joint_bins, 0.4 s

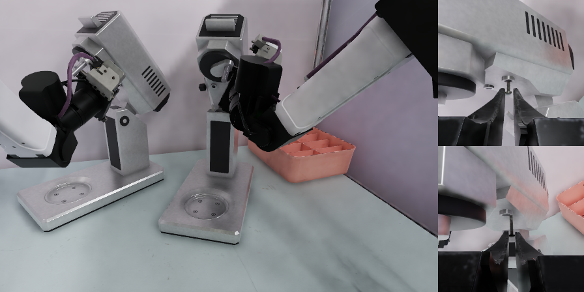R joints 29 107 61 58 45 15, 507 -156 260, 95 -28 15, -20 -90 -38, 7. L joints -13 127 78 71 25 34, 591 118 267, 73 -60 34, -28 -71 -64, 7. Camera -114 55 399, 89 -25 -38, -27 -96 2

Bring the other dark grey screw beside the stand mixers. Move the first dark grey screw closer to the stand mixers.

128 128 131 127 129 128 0 121 138 129 147 111 166 0
